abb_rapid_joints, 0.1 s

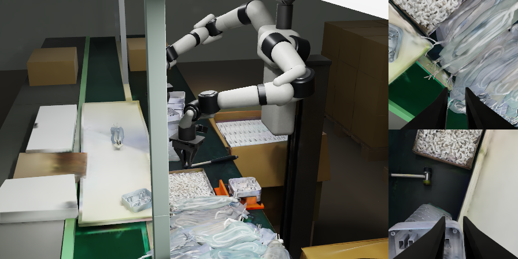R joints -54 52 -60 -102 3 15 -68, 441 -123 259, -9 34 -94, 96 28 1, 19. L joints -18 76 -17 -111 -23 -25 -79, 421 336 242, 0 0 -100, -76 64 0, 19. Camera 679 1745 944, -18 -91 -38, -98 20 0
T_ROB_R: MoveAbsJ [-53.5,51.8,-59.9,-102.3,2.7,15.2,-68.0], vmax, fine, tool0;
T_ROB_R: g_MoveTo 18.8;
T_ROB_L: MoveAbsJ [-17.7,76.2,-16.9,-110.7,-22.5,-25.2,-79.3], vmax, fine, tool0;
T_ROB_L: g_MoveTo 19.0;

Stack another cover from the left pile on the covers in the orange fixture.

T_ROB_R: MoveAbsJ [-53.2,51.7,-57.5,-97.4,2.1,10.2,-71.3], vmax, fine, tool0;
T_ROB_R: g_MoveTo 19.5;
T_ROB_L: g_MoveTo 19.5;
